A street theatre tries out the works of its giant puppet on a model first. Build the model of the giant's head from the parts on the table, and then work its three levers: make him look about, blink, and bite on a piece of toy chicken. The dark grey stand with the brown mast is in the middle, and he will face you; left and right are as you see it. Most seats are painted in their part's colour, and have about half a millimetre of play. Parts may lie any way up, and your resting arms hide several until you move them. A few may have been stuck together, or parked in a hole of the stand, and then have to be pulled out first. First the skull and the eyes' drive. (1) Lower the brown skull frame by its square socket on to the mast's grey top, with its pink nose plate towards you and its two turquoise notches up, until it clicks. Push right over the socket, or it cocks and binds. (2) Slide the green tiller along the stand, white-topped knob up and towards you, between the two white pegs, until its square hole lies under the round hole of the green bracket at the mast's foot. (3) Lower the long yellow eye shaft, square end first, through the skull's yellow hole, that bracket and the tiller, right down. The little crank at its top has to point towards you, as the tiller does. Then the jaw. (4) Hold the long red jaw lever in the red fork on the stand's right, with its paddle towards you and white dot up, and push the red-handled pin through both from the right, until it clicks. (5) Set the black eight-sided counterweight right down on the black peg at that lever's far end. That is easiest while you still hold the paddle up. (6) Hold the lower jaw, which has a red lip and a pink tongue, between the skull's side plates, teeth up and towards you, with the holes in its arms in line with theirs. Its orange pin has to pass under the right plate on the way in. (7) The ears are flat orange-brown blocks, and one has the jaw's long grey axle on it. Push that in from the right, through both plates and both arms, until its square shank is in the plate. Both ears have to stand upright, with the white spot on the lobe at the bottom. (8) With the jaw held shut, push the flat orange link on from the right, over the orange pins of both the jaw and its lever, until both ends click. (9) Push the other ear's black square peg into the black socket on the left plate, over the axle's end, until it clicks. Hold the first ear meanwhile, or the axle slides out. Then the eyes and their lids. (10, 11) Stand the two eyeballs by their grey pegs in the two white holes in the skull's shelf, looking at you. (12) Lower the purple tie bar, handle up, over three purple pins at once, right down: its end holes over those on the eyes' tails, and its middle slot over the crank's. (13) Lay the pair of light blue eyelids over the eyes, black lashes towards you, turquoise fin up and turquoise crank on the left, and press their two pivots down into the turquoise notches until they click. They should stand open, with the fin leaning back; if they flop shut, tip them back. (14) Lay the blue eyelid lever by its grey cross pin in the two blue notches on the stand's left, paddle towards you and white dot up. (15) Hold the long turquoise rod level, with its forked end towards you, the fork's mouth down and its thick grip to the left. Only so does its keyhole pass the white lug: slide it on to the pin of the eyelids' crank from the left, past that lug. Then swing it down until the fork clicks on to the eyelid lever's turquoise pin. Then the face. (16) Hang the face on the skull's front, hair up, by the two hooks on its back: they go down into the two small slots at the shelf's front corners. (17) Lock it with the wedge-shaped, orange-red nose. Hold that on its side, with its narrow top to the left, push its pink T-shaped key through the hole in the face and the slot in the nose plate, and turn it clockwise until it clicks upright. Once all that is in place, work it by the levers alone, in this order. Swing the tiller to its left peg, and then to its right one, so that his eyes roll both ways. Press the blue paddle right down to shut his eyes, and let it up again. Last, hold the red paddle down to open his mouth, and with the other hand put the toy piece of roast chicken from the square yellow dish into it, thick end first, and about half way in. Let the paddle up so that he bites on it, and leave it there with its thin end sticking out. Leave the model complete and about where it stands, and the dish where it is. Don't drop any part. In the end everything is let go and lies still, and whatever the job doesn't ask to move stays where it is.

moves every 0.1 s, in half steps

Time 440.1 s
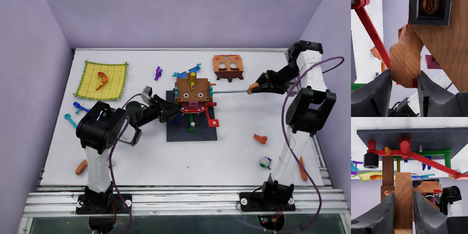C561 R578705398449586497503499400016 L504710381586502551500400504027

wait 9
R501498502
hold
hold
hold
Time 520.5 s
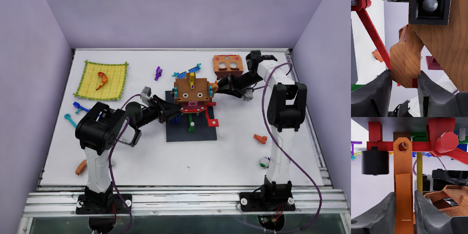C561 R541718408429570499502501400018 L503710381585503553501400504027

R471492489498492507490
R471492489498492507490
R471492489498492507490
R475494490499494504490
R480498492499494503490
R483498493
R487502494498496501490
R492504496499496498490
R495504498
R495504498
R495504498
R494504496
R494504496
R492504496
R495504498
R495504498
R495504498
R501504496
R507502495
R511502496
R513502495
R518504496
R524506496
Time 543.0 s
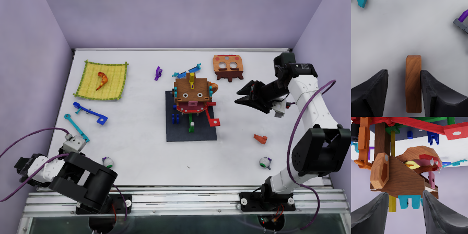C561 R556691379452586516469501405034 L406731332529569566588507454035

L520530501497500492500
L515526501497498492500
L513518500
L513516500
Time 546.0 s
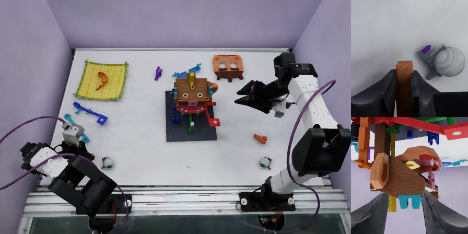C561 R556691379452586516469501405034 L417725336542568560591470470016

L565438581447438413490
L572432587440438415490
L575426592437436419490
L583420596432438422490
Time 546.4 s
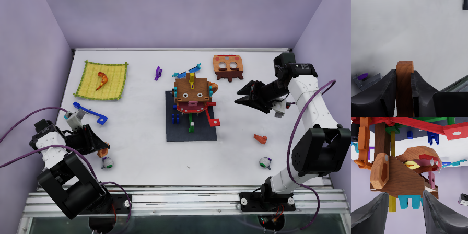C561 R556691379452586516469501405034 L432718345558565549573432504016

L590418597428440424490
L598418595425444427490
L601420593422446430490
L599430588418448436490
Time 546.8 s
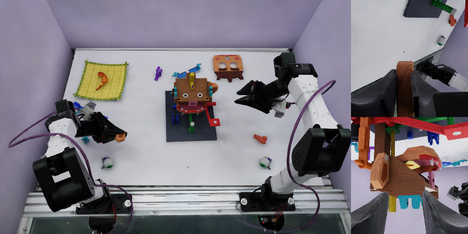C561 R556691379452586516469501405034 L447710352569561538547422540016

L596438583415450441490
L590454578411452447490
L586468575408456452490
L582482568409460460490
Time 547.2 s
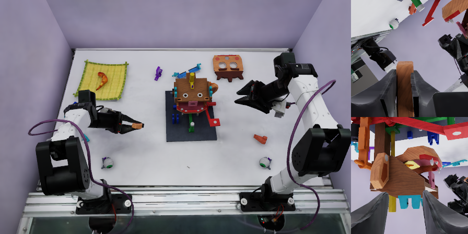C561 R556691379452586516469501405034 L465706359580556520516447584016

L580494563413466465490
L575500554421470475490
L569504552429474479490
L553500547447478487490
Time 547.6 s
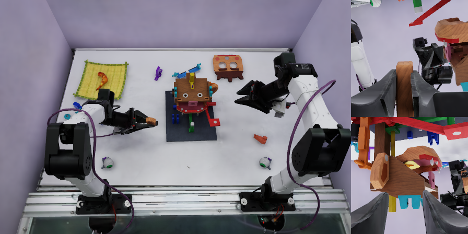C561 R556691379452586516469501405034 L478709361585552504502488599016

L539496543462482490490
L521488539483486493490
L510482539496490495490
L505482537503494497490
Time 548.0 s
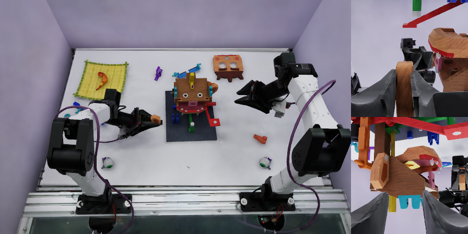C561 R556691379452586516469501405034 L481710363586550501497503600016

L501482533508496497490
L503484531508496499490
L502484529508496499490
L501486525508498499490
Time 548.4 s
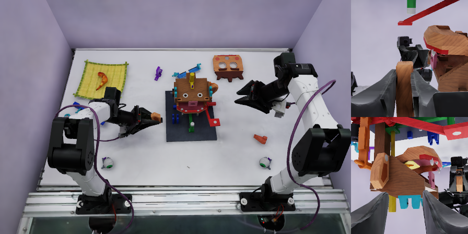C561 R556691379452586516469501405034 L481709365587550502496503600016

L500492519506498500490
L501498508
hold
hold
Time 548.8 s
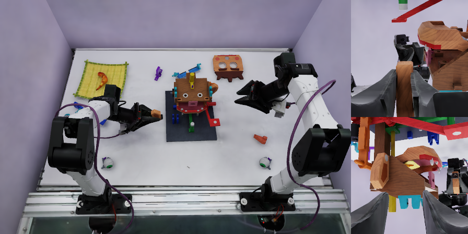C561 R556691379452586516469501405034 L481708367587549504495500600016

L499502496
L499504496
L499504496
L499504496
L499504496
L499502496
L499502496
L499504496
L499502496
L499502496
L499502496
L499502496
L499502496
L499502498
R480488509501484515500 L502498516
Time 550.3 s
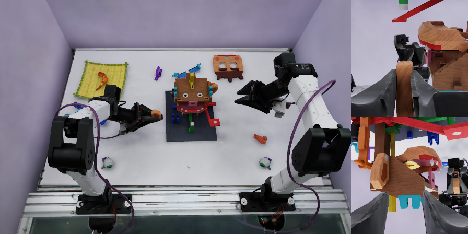C561 R556691379452586516469501405034 L481708367587549504495501600016

R461476521503470531500 L503494537496500499490
R447482566507458549500 L506492583497498499490
R441486602513452559500 L510484624
R448504597513458561500 L511484636505498496490
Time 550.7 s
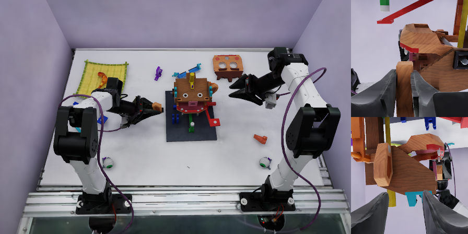C561 R550694390436577505486495401034 L482708378587550503495502600016

R457520575513464559500 L510488628505498496490
R467514537513474553500 L508494595
R475502524518480549500 L506494570
R481494519517488543500 L504490541
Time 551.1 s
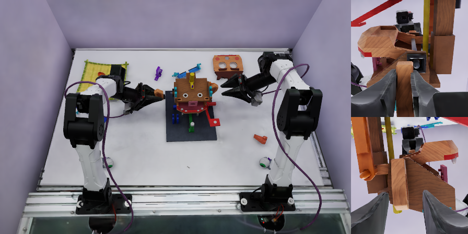C561 R545703396421561495501493400034 L483709392587550504495500600016

R487496517515492537500 L502486525
R495494515512496528500 L501486515
R498490513509498520500 L500486513
R501484510507500514500 L501486515
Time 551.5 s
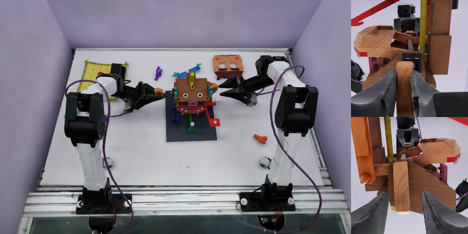C561 R544704397416554494505496400034 L483709393587550504495501600016

R503482509507502513500 L502486512
R503482509506502511500 L501492508
R503484509506502511500 L501498504
R505486509505502509500
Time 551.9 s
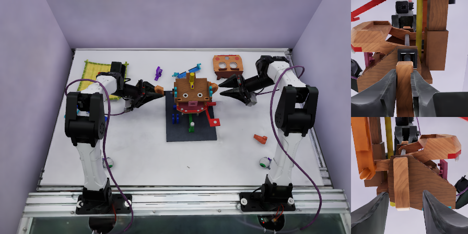C561 R544703397414551495505498400034 L484708394587548504494501600016

R505490509504502505500
R503494508
R499496504
R499496503
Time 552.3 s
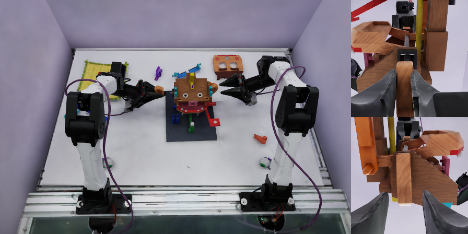C561 R544702397413550496504499400034 L484708394587548504494502600016

R499496503
hold
hold
hold
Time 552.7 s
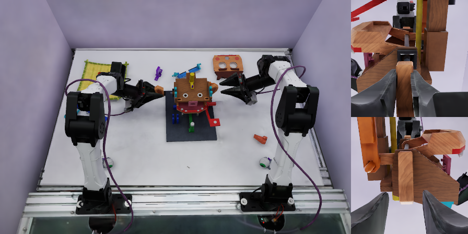C561 R544702398413550496504500400034 L484708394587548504494502600016

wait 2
R486510503502502499500
R475518507
R477518506
R471520497
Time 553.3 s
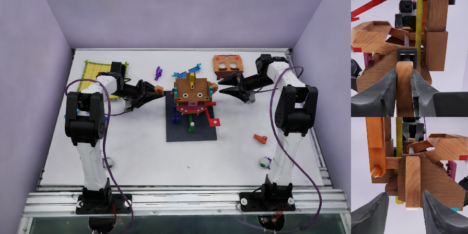C561 R543703400413550499503503400034 L484708394587548504494502600016

R469520492494502500500
R477518489494504500500
R475514490494502500500
R477506489
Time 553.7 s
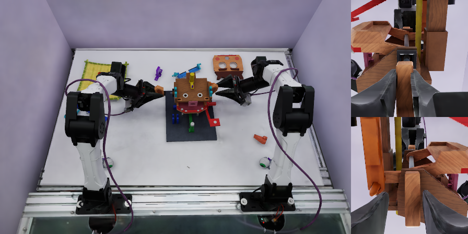C561 R539707400413550498503501400034 L484708395588548504494502600016

R478500491
R483500489
R483500487
R482500485
